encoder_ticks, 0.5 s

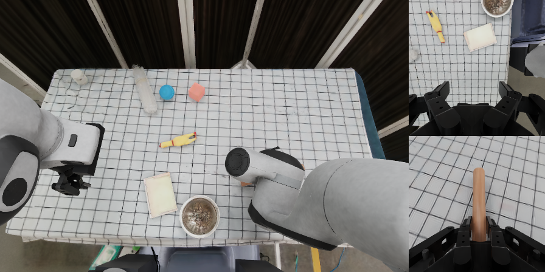R joints -7 10 14 -152 -68 144 97, 391 -265 42, 11 -51 -86, -96 -29 5, 25. L joints 0 -41 -1 -153 1 112 45, 333 247 312, 1 2 -100, -100 1 -1, 85. Camera 218 -30 825, 37 2 -93, 5 -100 0
1973,2158,2205,317,1271,3685,3152,25,2043,1579,2037,310,2056,3324,2554,85

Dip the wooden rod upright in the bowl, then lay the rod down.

1971,2200,2202,343,1218,3706,3215,0,2043,1579,2037,310,2056,3324,2554,85
